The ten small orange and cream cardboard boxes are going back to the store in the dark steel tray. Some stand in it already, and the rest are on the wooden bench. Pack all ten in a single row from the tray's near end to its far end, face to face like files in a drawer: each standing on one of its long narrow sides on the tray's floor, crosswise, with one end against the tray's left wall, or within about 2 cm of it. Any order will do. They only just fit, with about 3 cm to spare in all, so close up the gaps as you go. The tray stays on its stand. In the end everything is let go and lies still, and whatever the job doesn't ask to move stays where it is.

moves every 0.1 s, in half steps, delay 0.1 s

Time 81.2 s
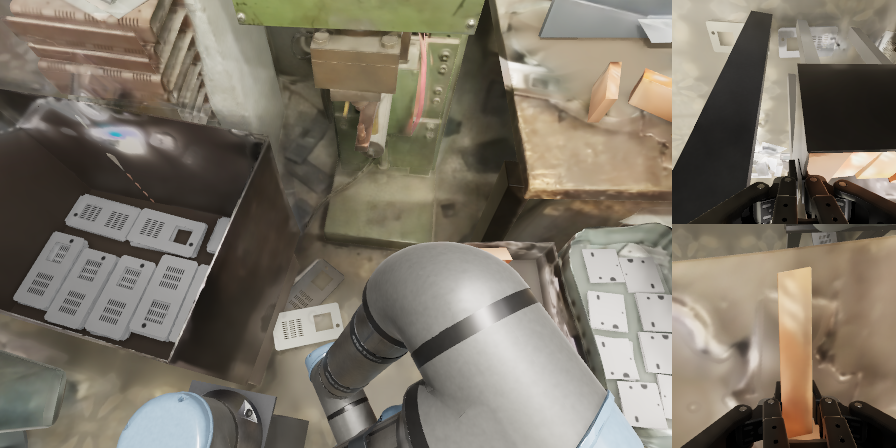C562 R688683405500600499401500516028 L564718252565576499502500600005

R500398502
R500388502
R500388502
R500414502
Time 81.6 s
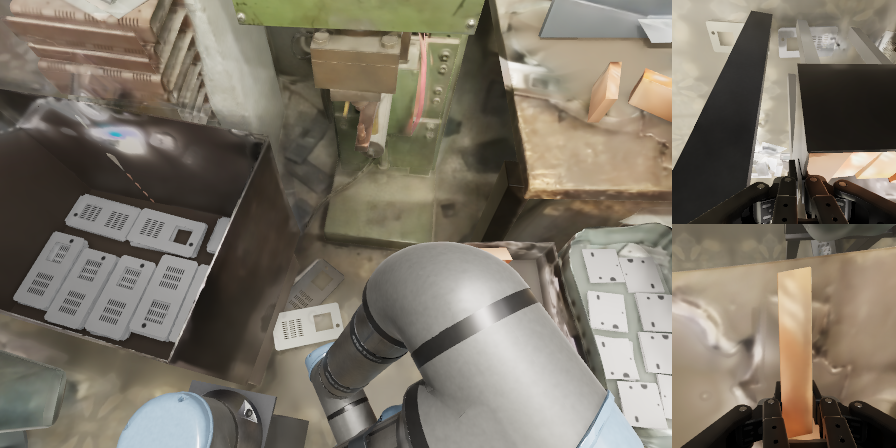C562 R688674405500600499401500516028 L564718252565576499502500600005

R500440500
R500462500
R500476500
R500482502
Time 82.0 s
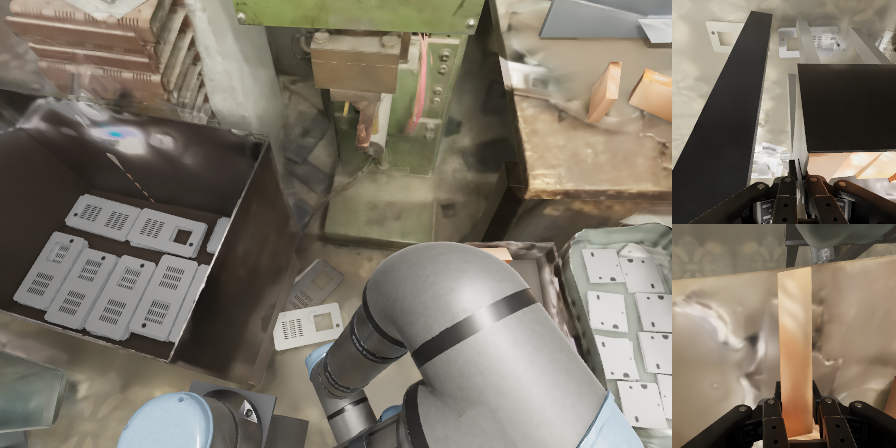C562 R688667405500600499401500516028 L564718252565576499502500600005

R500486502
R500488502
R500492502
R500496500
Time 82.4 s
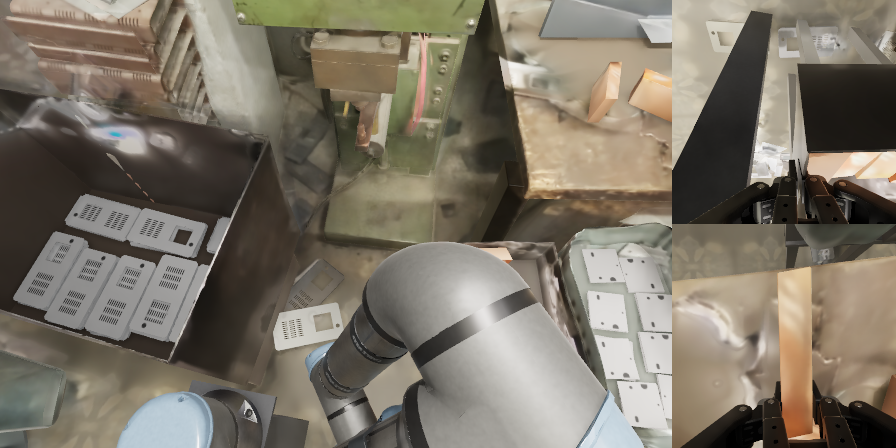C562 R688665405500600499401500516028 L564718252565576499502500600005

hold
hold
hold
hold
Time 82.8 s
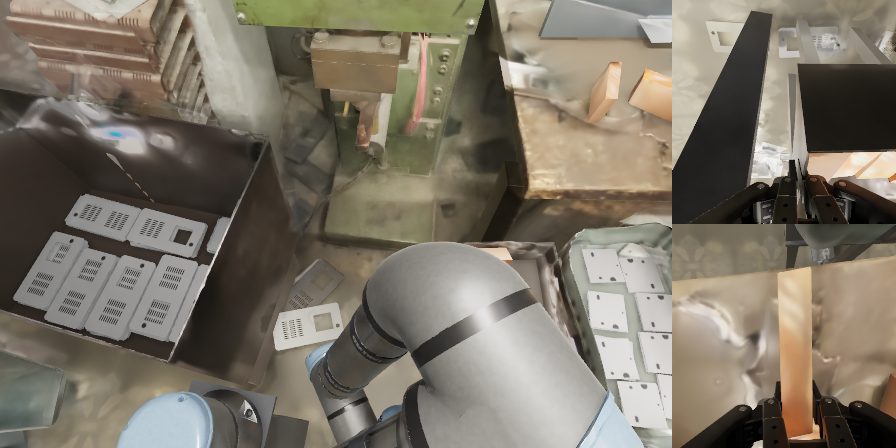C562 R688665405500600499401500516028 L564718252565576499502500600005

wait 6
R485496484500506500490
R471492471500512500490
R438486437500524500490
R411480409500534502490
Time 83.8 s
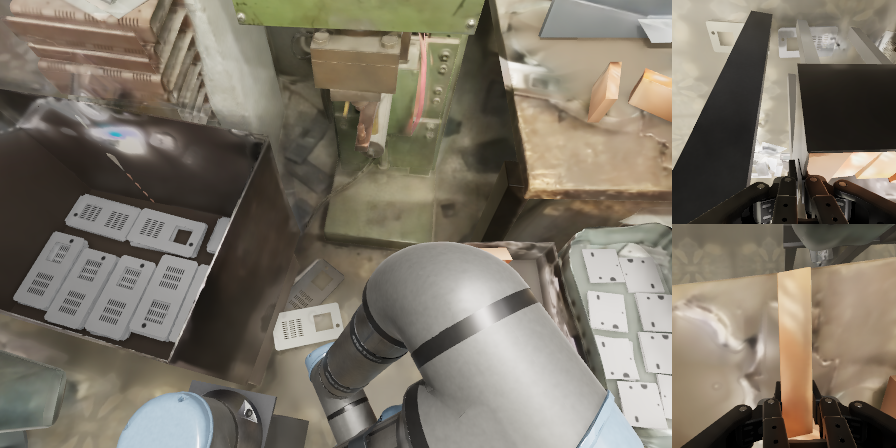C562 R687665404500600499402500518028 L564718252565576499502500600005

R387486381500544502490
R368492363500552502490
R359498350500558502490
R352504345500560502490
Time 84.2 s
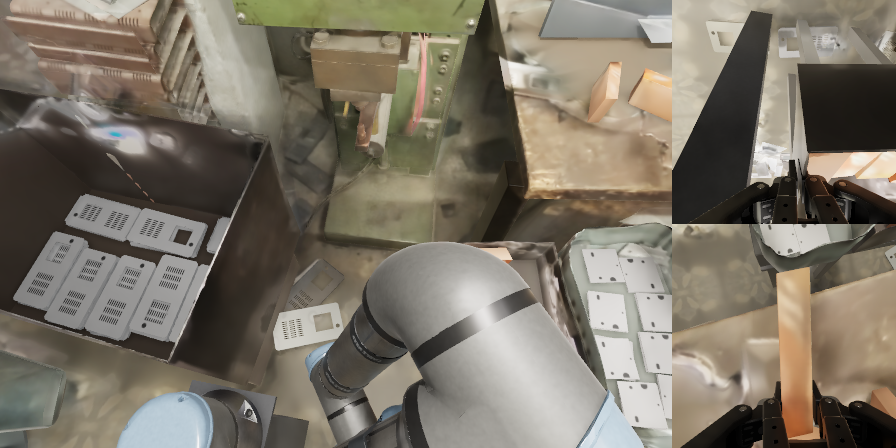C562 R674663391499600499406500535028 L564718252565576499502500600005

R351506340500562502490
R349508340500562502490
R349508340500562502490
R349508340500562502490
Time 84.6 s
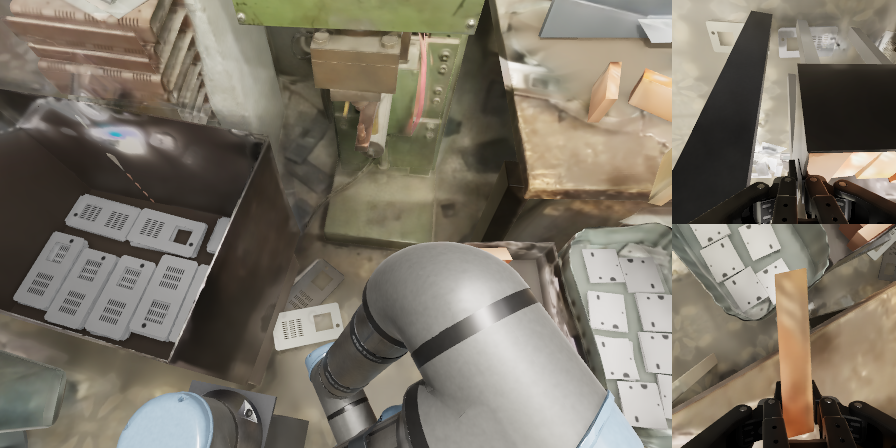C562 R657664372499600499418500557027 L564718252565576499502500600005

R349510340500562502490
R349510340500562502490
R349510340500560502490
R349510340500560502490
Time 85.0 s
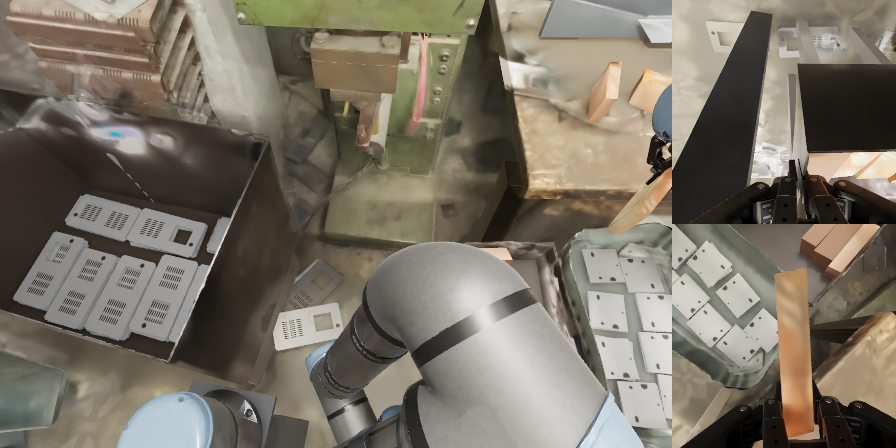C562 R638665353498600499436499577027 L564718252565576499502500600005

R351510340500560502490
R350512342500562502490
R356524346500562502490
R359536350500560502490
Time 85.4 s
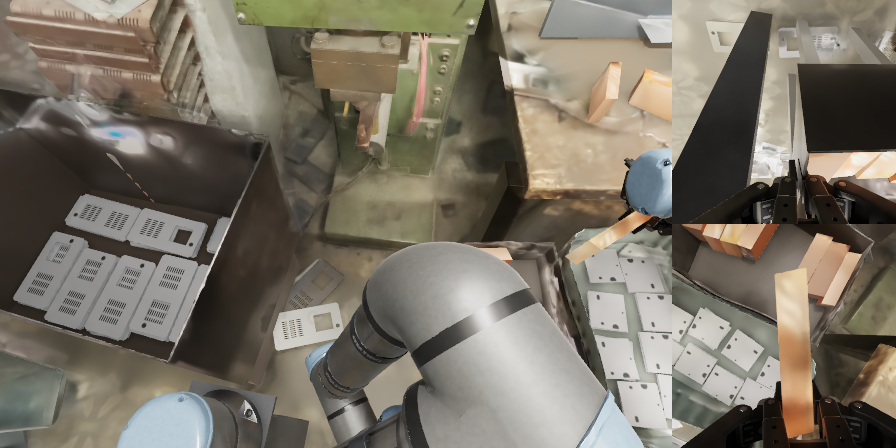C562 R620666334497600499457499590027 L564718252565576499502500600005

R374564364500556502490
R386590377500552502490
R408616398500546502490
R425632414500540502490
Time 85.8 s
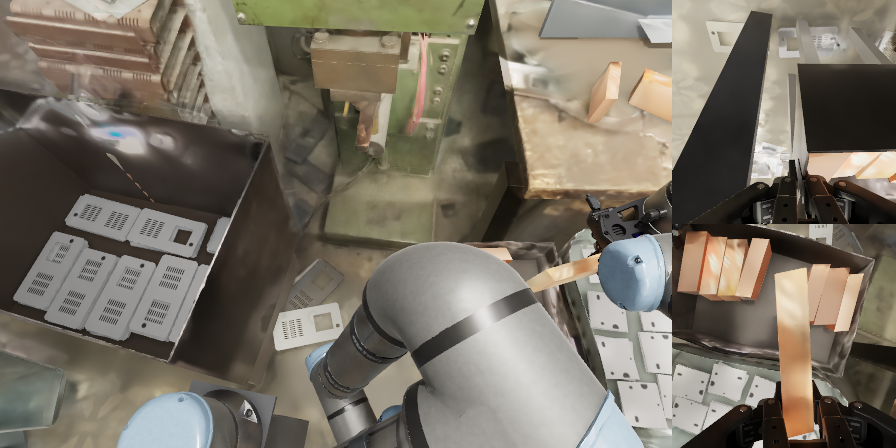C562 R604673317496600500480499598027 L564718252565576499502500600005

R440644429500536502490
R448650437500532502490
R458634448500526502490
R465618455500522502490
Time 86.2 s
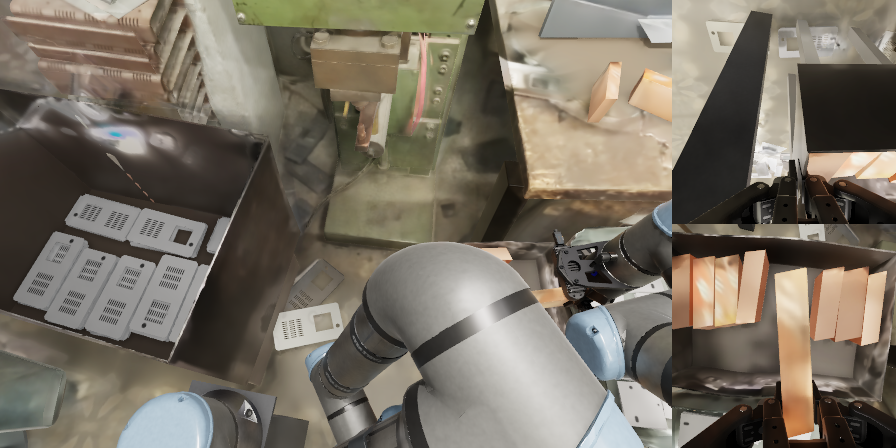C562 R596690308496600501496499600027 L564718252565576499502500600005

R476582468500516502490
R486552481500510500490
R492528488
R495514495
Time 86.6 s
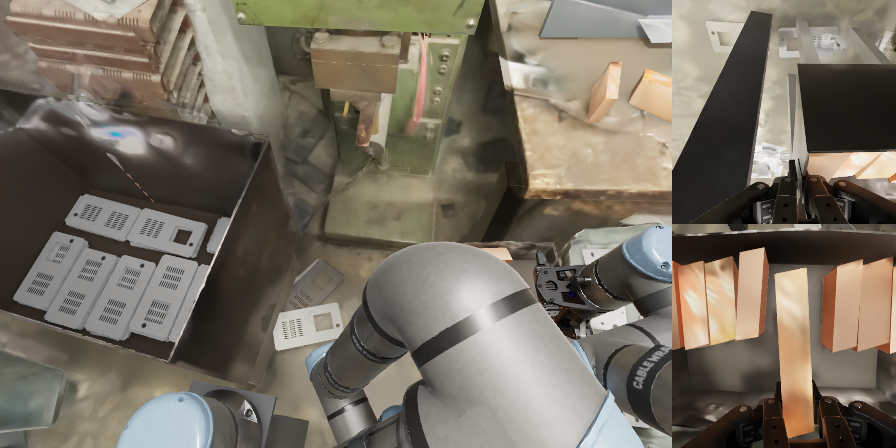C562 R592701304495600501503499600027 L564718252565576499502500600005

R498506498
hold
hold
hold
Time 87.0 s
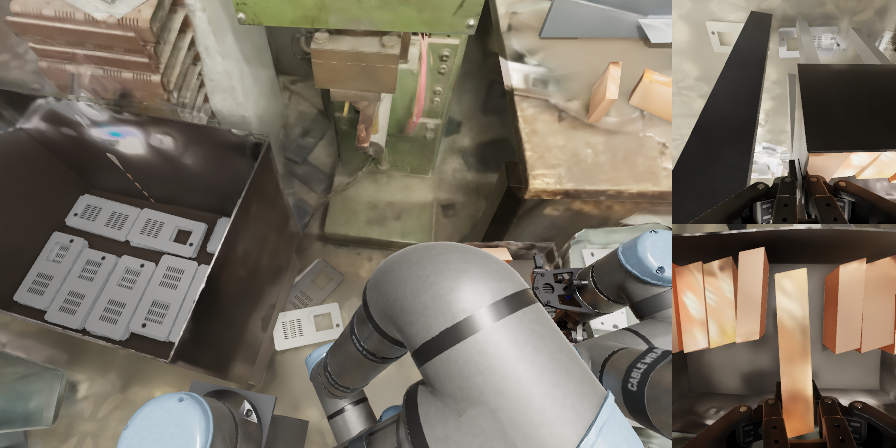C562 R592702304495600501504499600027 L564718252565576499502500600005

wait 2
R495522497500500508490
R491546496501500515490
R489570495500500516490
R489590495499500512490
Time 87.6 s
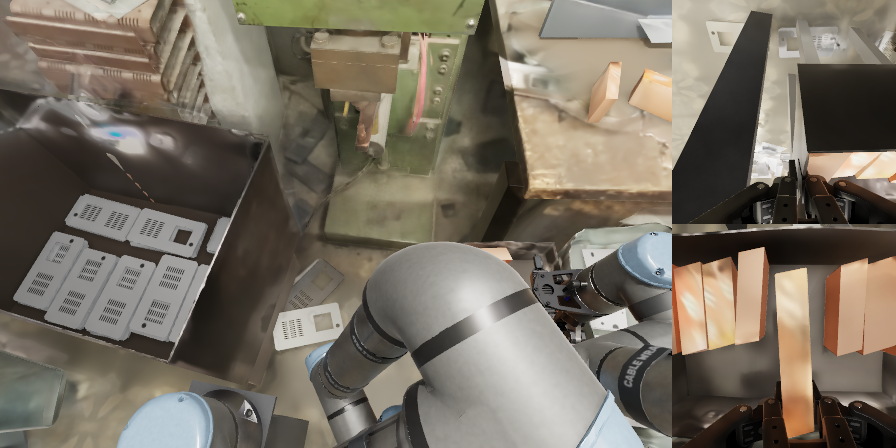C562 R592704304493600501504499600027 L564718252565576499502500600005

R490600498500500508490
R492604498
R494604499
R494602499
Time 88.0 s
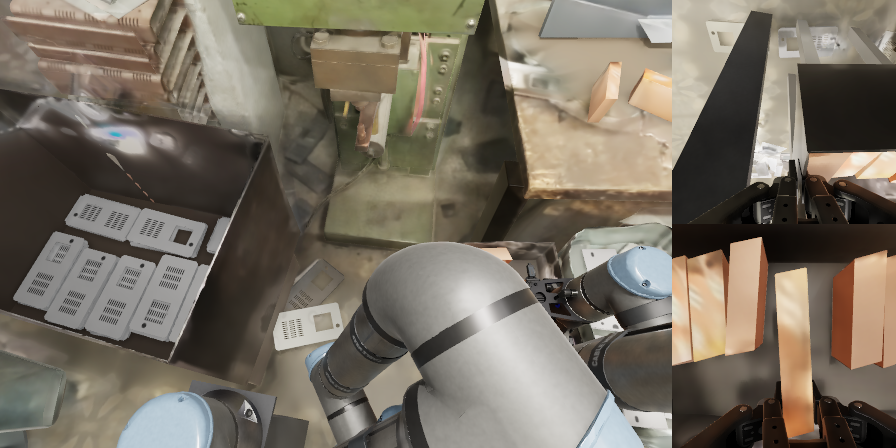C562 R590716303489599501504499600027 L564718252565576499502500600005

R496584491
R495568485
R495544474
R497526467
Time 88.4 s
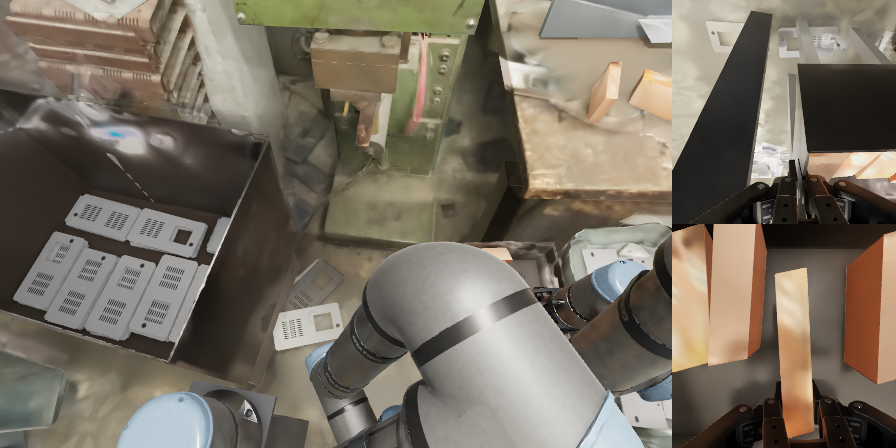C562 R590727303489599502504499600027 L564718252565576499502500600005

R497510467
R497502469
R498496471
R498494473
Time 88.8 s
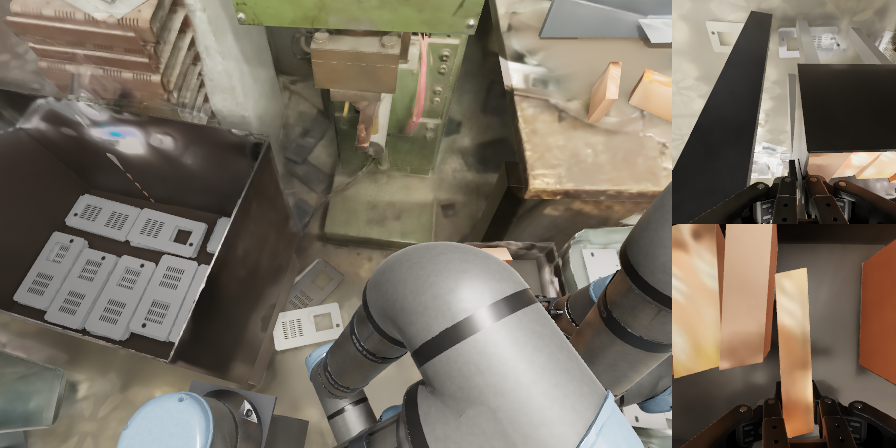C562 R590729299489599502504499600027 L564718252565576499502500600005

R499494475
R499494475
R500496482
R499496485
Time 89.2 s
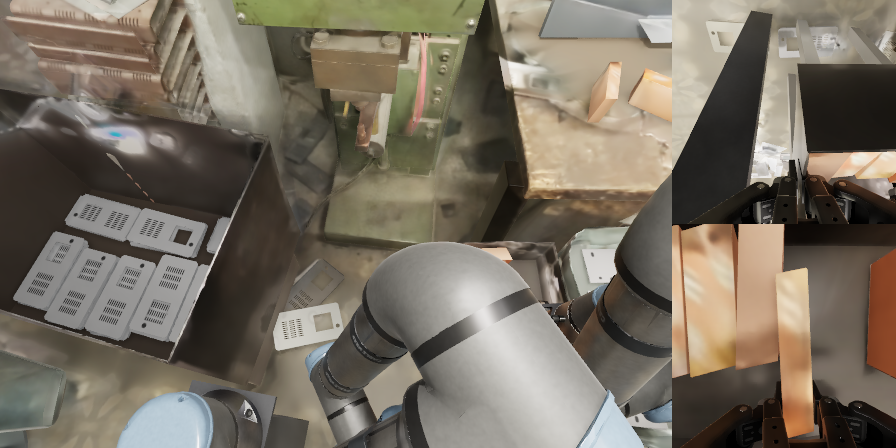C562 R589728296489599502504499600027 L564718252565576499502500600005

R500498490
R500500492
R499500496498502502490
R500500502498504502490
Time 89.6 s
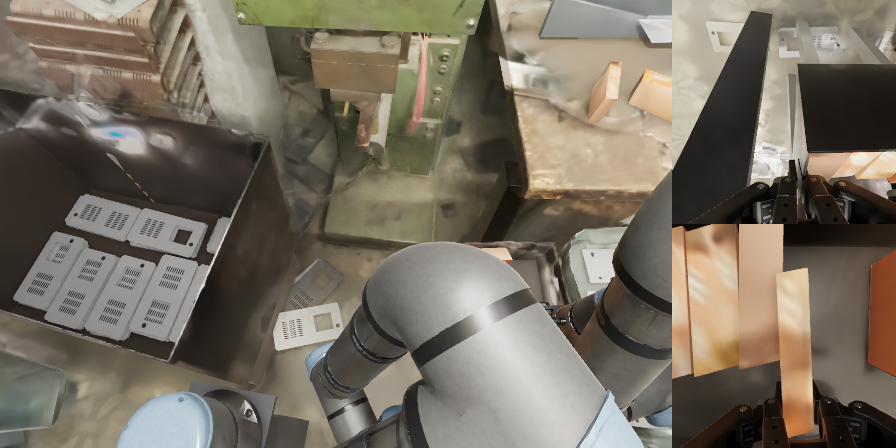C562 R589728296489599503504498600027 L564718252565576499502500600005

R500508502
R500514502
R498514502498504500517
R500512500500504500517
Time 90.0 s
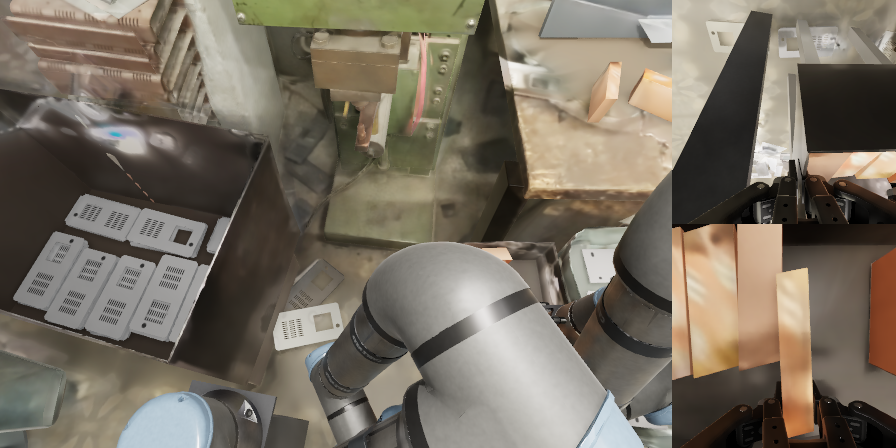C562 R590728296488599502505499600027 L564718252565576499502500600005

R513506499498504498517
R525502499499502496517
R546498498499502494514
R564494496500500490500
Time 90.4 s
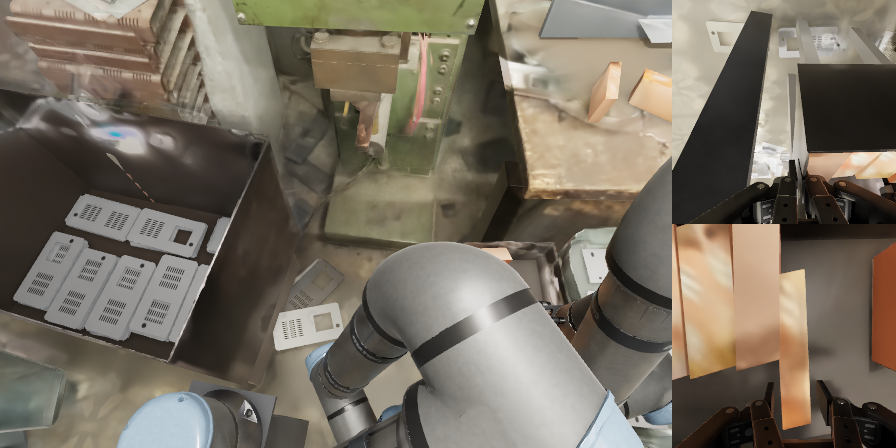C562 R591729295489599501507499600044 L564718252565576499502500600005

R570492497500500490500
R571492495500500490500
R556494498500500492500
R541496501
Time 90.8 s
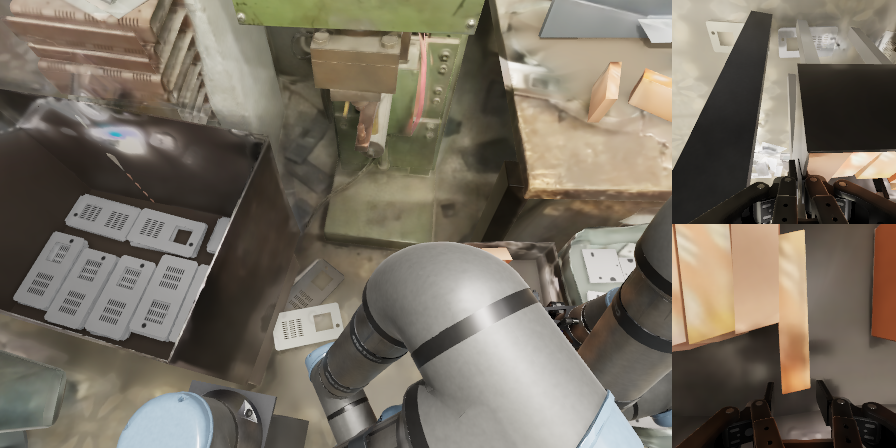C562 R598729295493600501507499600044 L564718252565576499502500600005

R526498504
R515500505
R508500508500498500486
R502500509500494500486
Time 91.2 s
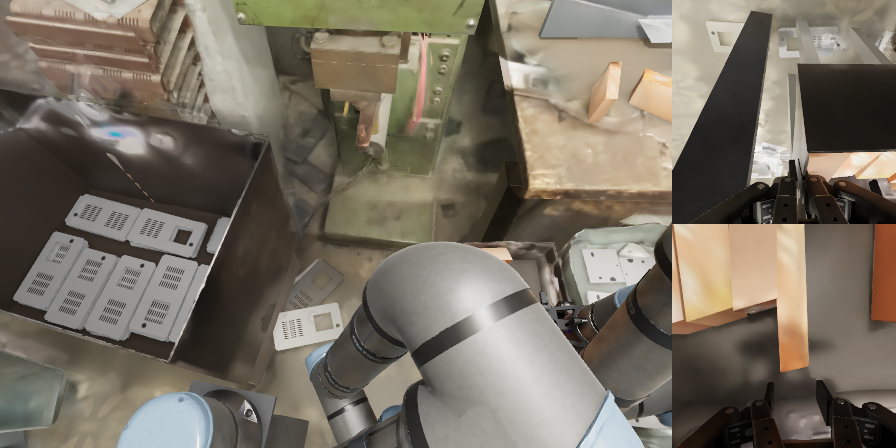C562 R602728295495600501507499600044 L564718252565576499502500600005

R498500508500486500471
R492498507500478500471
R487496505502470500467
R481494504502466500470
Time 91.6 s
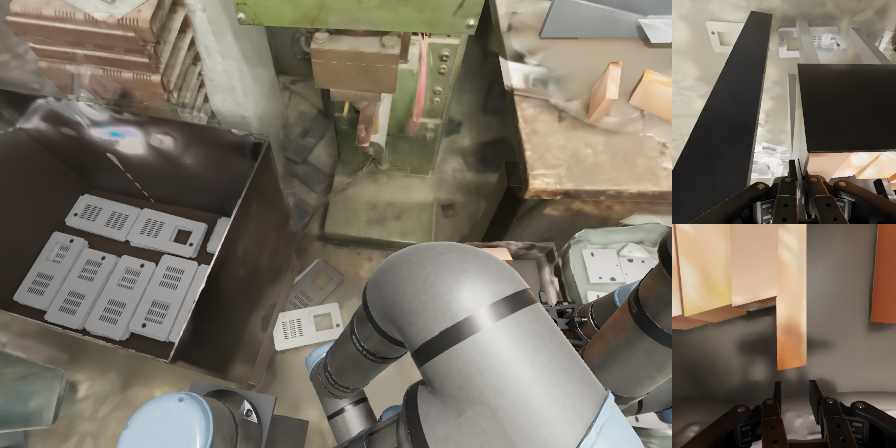C562 R602728296495600501502499600024 L564718252565576499502500600005

R475494503502472500482
R473492502502480500485
R471492502500488500500
R469492501500494500500
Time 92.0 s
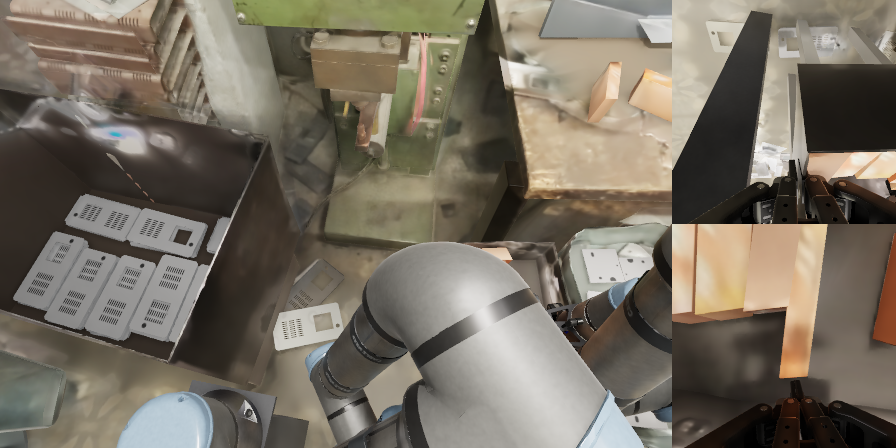C562 R600728296495600501490499600000 L564718252565576499502500600005

R469492503
R469494501
R467494501
R467494501
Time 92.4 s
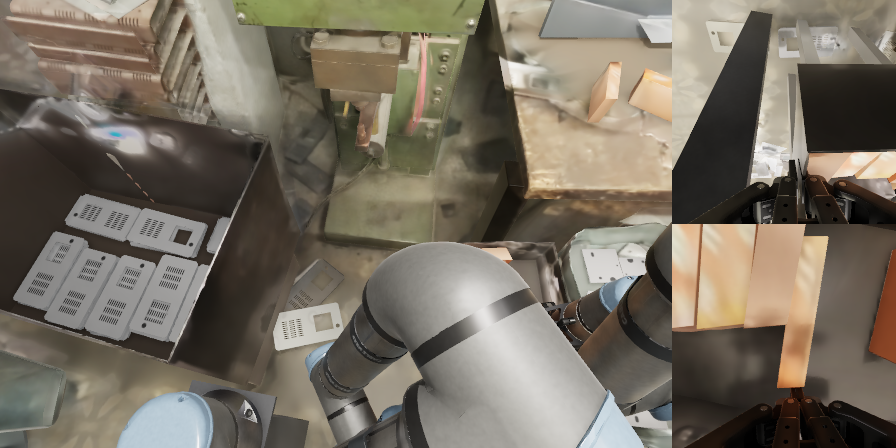C562 R596727297495600501488499599000 L564718252565576499502500600005

R467494501
R467492501
R467492501
R467492501
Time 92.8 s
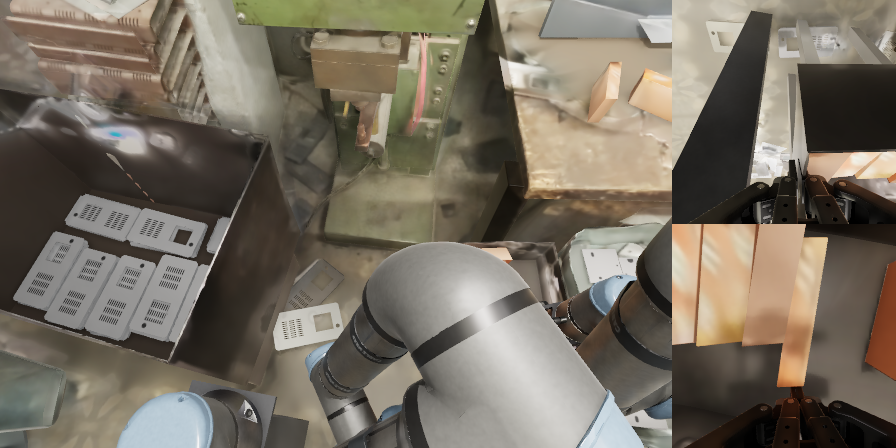C562 R592726297495600501488499599000 L564718252565576499502500600005

R467494501
R467494501
R475496501
R482496500
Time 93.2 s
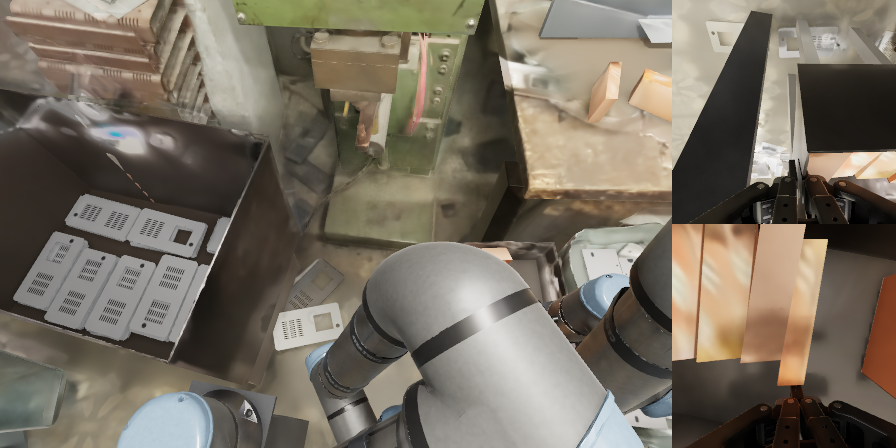C562 R589725297495600501488499599000 L564718252565576499502500600005

R490498500
R494498501
hold
hold
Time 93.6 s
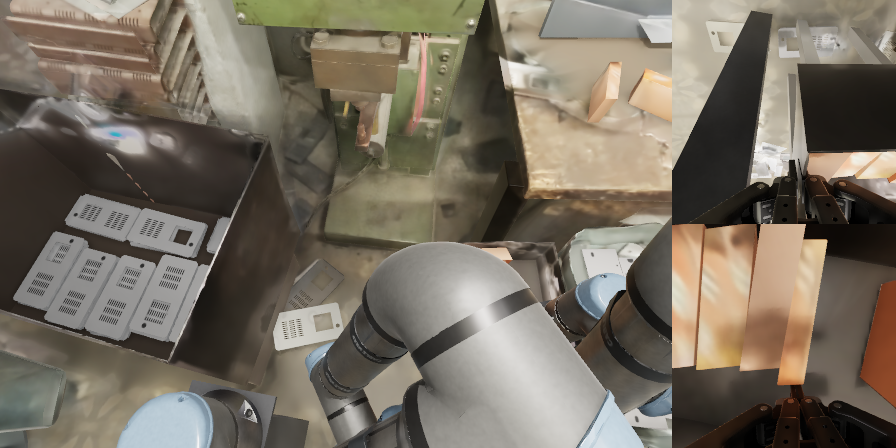C562 R587725297495600501488499599000 L564718252565576499502500600005

hold
R508480500
R518462500
R521414505500508500500
R523374509500514500500
R519336514500522500500
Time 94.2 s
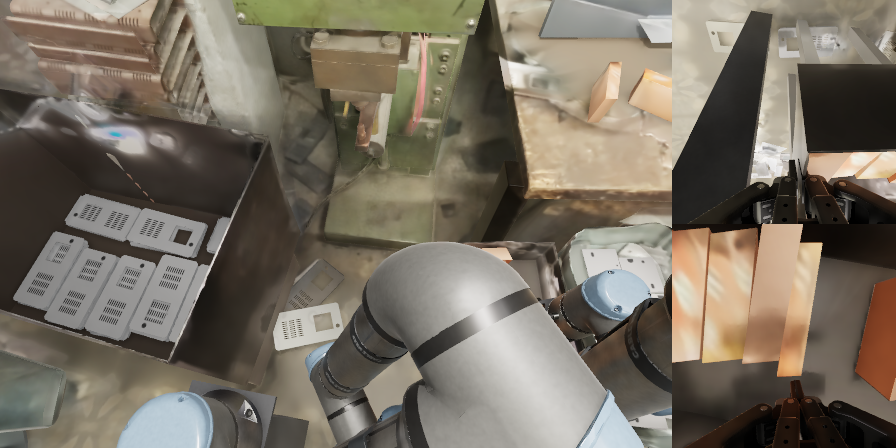C562 R588720298495600501489499599000 L564718252565576499502500600005

R516310520500528500500
R519300537500538500500
R526296551498544500500
R538310580498556498514
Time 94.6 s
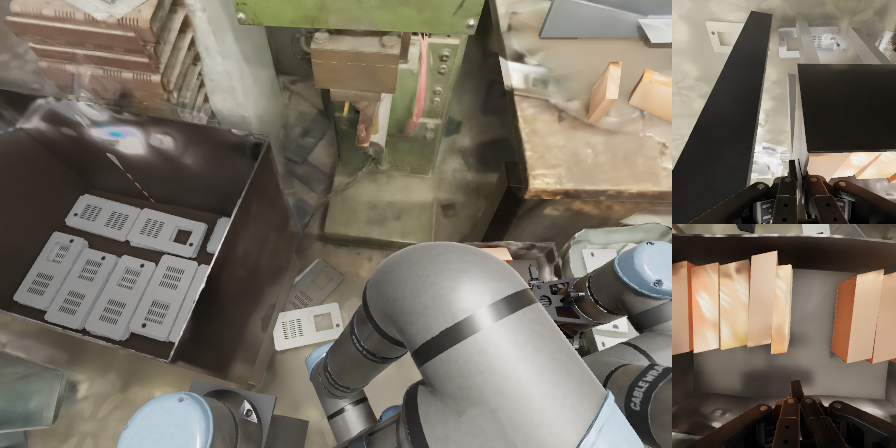C562 R590700301495600501500499600000 L564718252565576499502500600005

R551324603498564498505
R565356633498574498510
R576384656498580500510
R585420674498584500504
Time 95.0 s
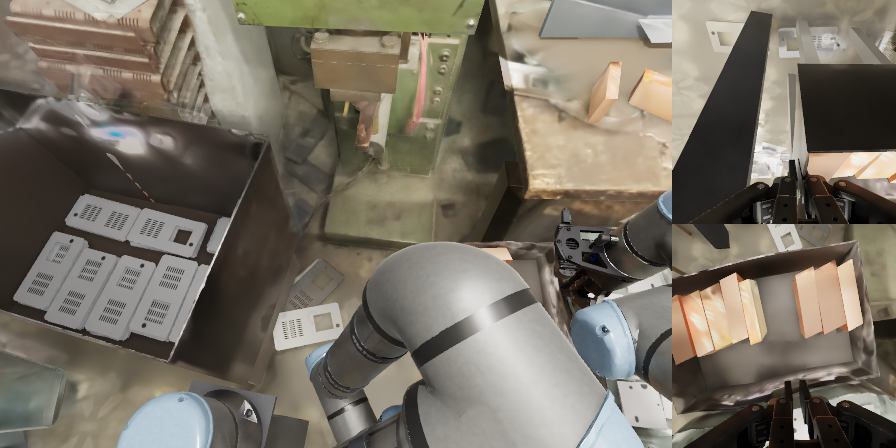C562 R595679313496600502526499597009 L564718252565576499502500600005

R590448688498586500509
R593468694498586500511
R596480697498586498511
R596486699497586497512
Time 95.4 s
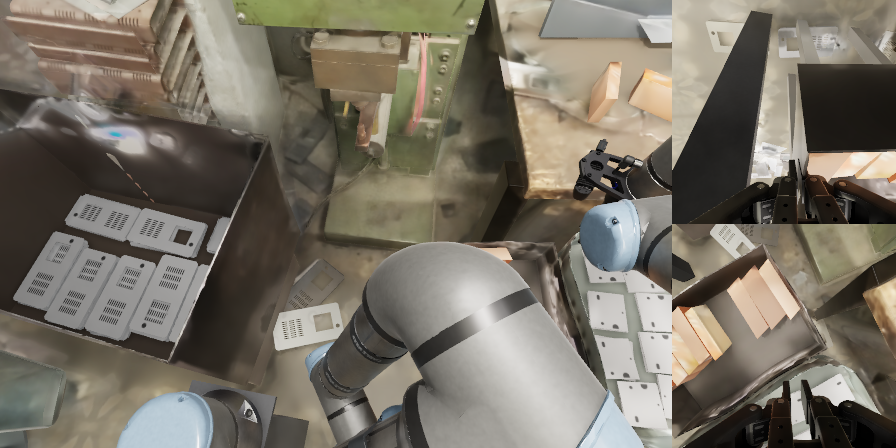C562 R605671334497600502558500582015 L564718252565576499502500600005

R598490699497586497510
R598492699496588499512
R598492699498588500511
R598492699498588500511
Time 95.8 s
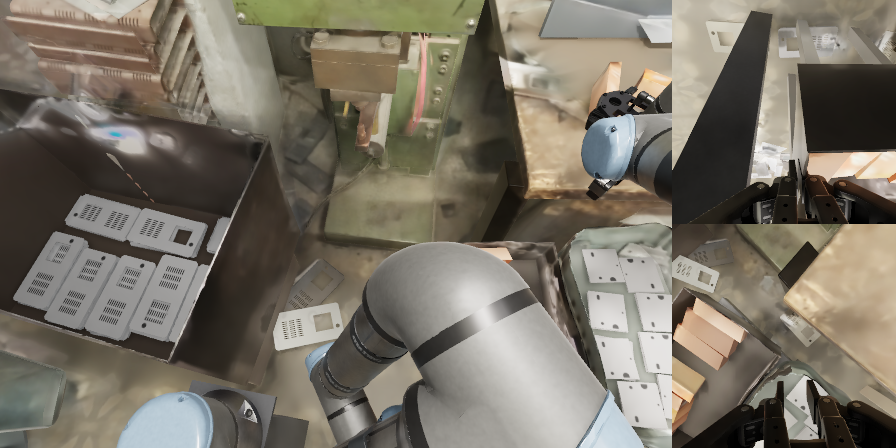C562 R616669358498600502583500556025 L564718252565576499502500600005

R596492699498586500510
R596492699498586500512
R596494699496586499510
R596494697496586499511
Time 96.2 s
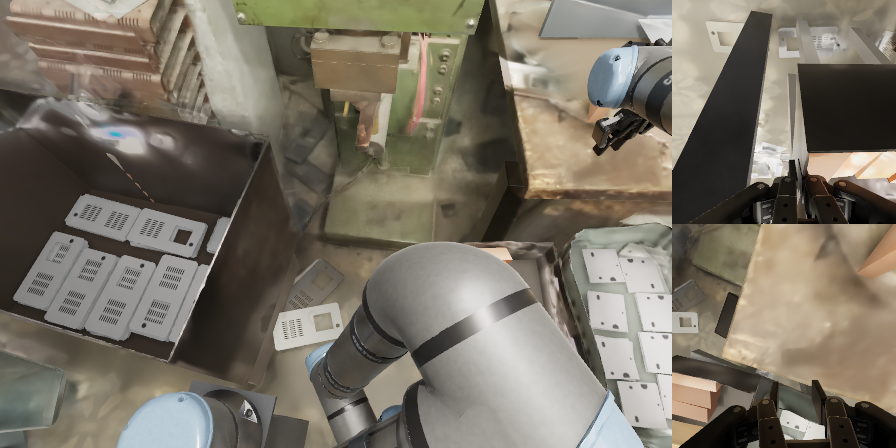C562 R627667383499600502597501523036 L564718252565576499502500600005

R596494697496588499511
R595496691497584497511
R592500686497582497510
R574520647498566498507
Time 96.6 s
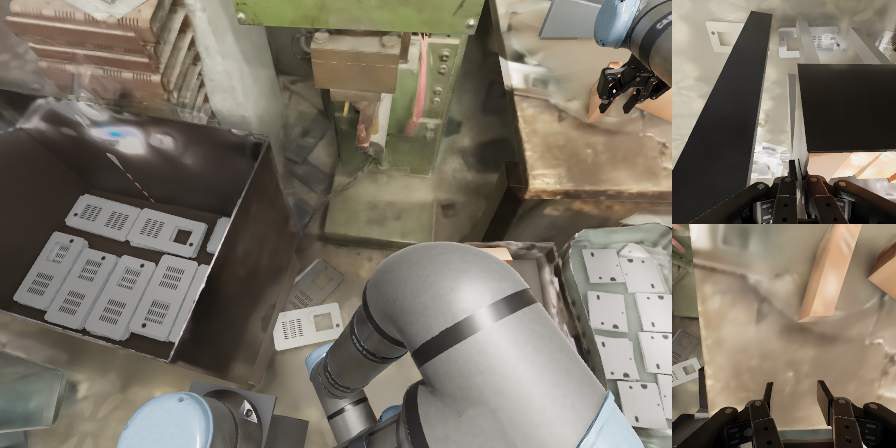C562 R637666407500600501599500487046 L564718252565576499502500600005

R558538611498552500506
R538538570500532500500
R524530540500520500500
R514520519500510500500
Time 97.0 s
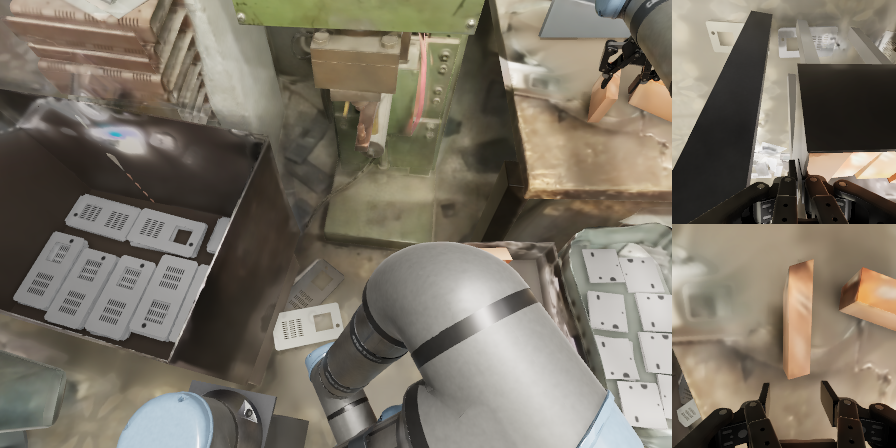C562 R645669422500600500593500464052 L564718252565576499502500600005

R508512508
R505508503
R504506501
R504504501
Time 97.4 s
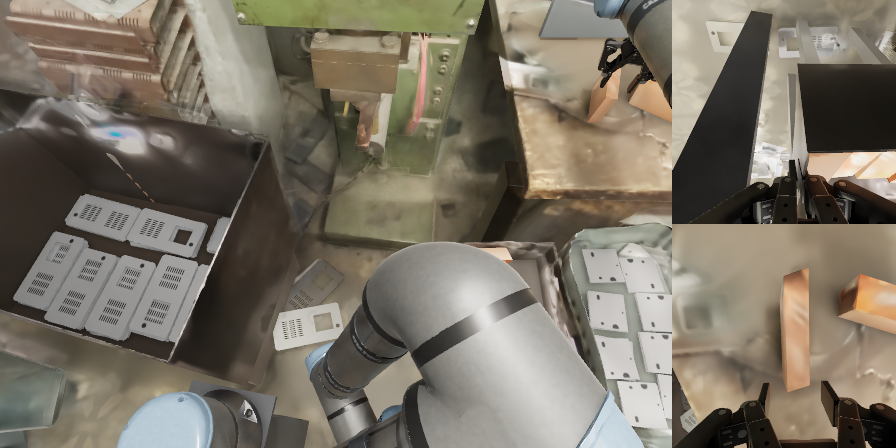C562 R646670424500600500592500461053 L564718252565576499502500600005

R502504498
hold
hold
hold
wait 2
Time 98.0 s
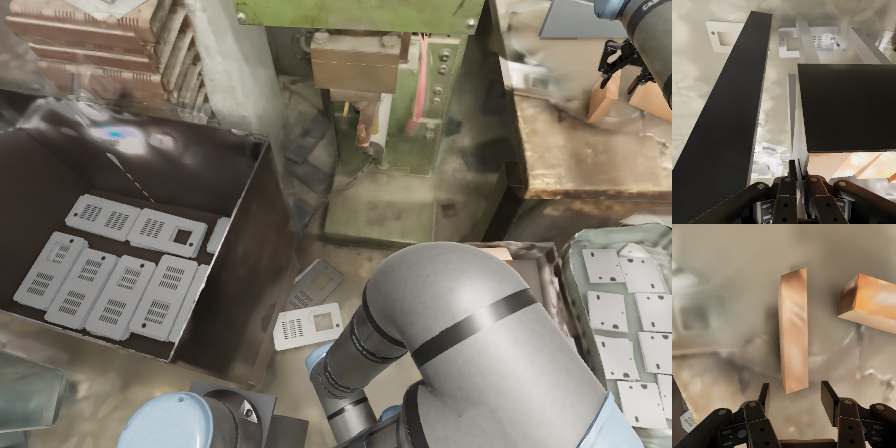C562 R646671424500600500592500461053 L564718252565576499502500600005

hold
R500496502
R500496502
R500494502
R504506511
R510518521
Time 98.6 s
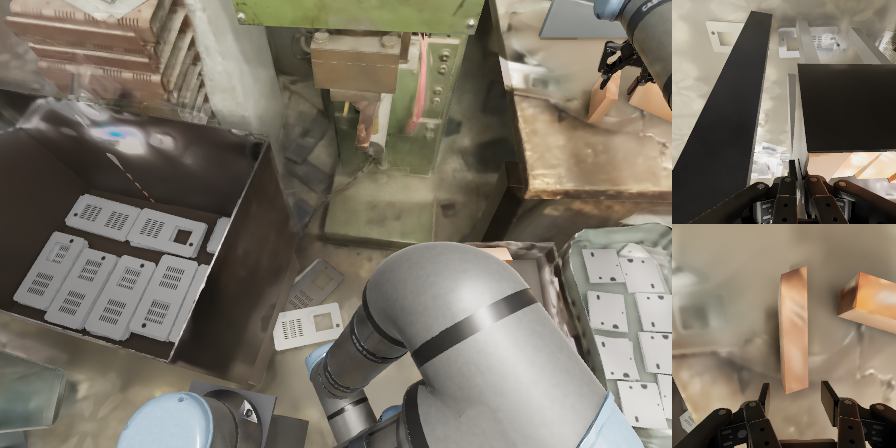C562 R646671424500600500592500461053 L564718252565576499502500600005

R510544519
R507572514
R507582508
R503586503
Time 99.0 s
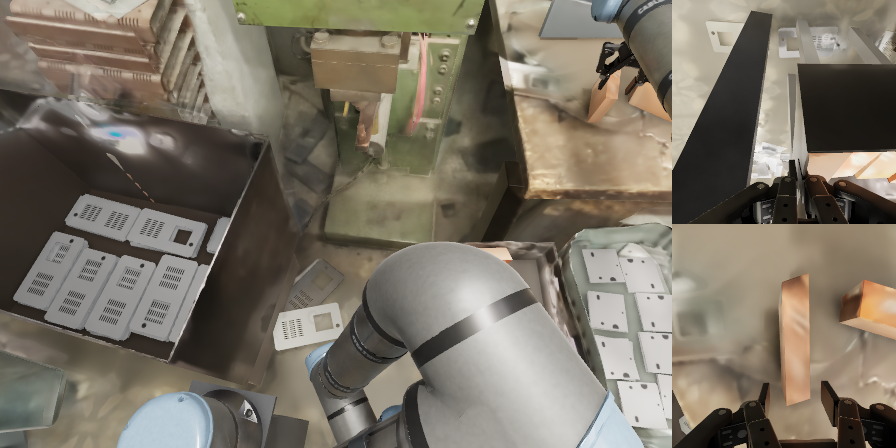C562 R647674426500600500592500461053 L564718252565576499502500600005

R502570498
R502550498
R500532498498498500460
R500518498498498500460
